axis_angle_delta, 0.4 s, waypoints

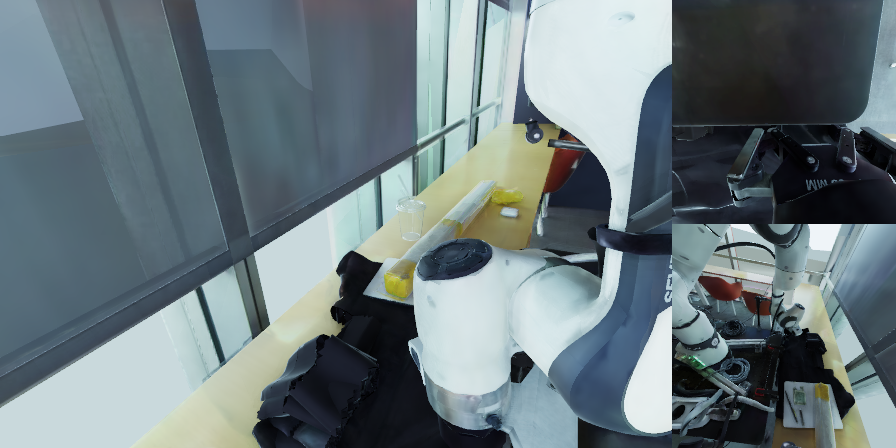R 347 292 12, -15 0 -99, -6 100 1, 76. Camera 318 568 515, 56 -72 -41, -81 -58 -9

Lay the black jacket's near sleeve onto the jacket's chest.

position: 0.6 -4.3 5.1; rotation: -0.01 0.98 0.21 1.5; gripper: 3.5
